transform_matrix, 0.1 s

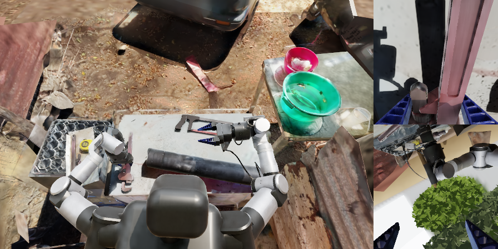R 413 -100 319, -11 98 -18, -90 -2 43, 79. L 332 320 33, -6 -3 -100, 11 -99 3, 56. Camera 23 -49 1208, 45 1 -89, 3 -100 0
right matrix: -0.418 -0.902 -0.110 0.413 -0.212 -0.021 0.977 -0.100 -0.883 0.432 -0.182 0.319; gripper: 0.079
left matrix: 0.992 0.106 -0.063 0.332 0.104 -0.994 -0.032 0.320 -0.066 0.025 -0.998 0.033; gripper: 0.056

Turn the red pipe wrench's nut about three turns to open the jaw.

right matrix: -0.419 -0.901 -0.110 0.413 -0.212 -0.021 0.977 -0.100 -0.883 0.432 -0.182 0.319; gripper: 0.078
left matrix: 0.991 0.105 -0.086 0.331 0.104 -0.994 -0.011 0.327 -0.087 0.002 -0.996 0.024; gripper: 0.040
